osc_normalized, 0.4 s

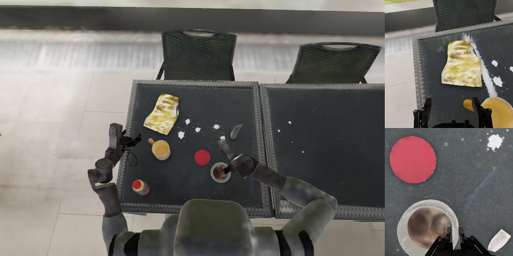R 329 -142 46, 18 10 -98, 50 -87 0, 10. L 468 332 202, 79 -24 -56, -29 -96 0, 70. Camera 64 31 1231, 39 1 -92, -2 -100 -2

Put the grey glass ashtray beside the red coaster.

[-0.003, 0.007, -0.056, 0.001, 0.000, 0.000, 1.00, 0.000, 0.000, 0.000, 0.000, 0.000, 0.000, -1.00]
